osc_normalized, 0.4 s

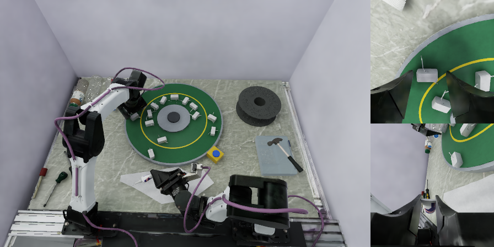R 169 71 115, 85 53 -9, 12 -35 -93, 26. L 475 218 57, 35 33 -87, 69 -72 1, 62. Camera -104 -44 867, 54 2 -84, 3 -100 0

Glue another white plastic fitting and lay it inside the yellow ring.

[0.000, 0.000, 0.000, 0.000, 0.000, 0.000, 0.54, 0.011, 0.004, -0.018, -0.001, 0.002, 0.005, -0.13]
